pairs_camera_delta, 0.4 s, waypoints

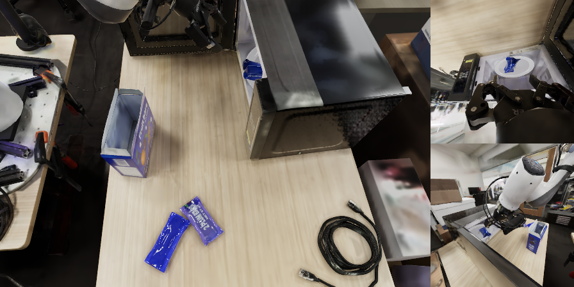R 16 -269 699, 63 42 65, 13 -89 45, 87. Camera 705, 0 -45 -89

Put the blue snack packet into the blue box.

position x=+85 y=+37 z=+106 rotation rx=-2.7 ry=+16.3 rz=-8.1 grip=+1
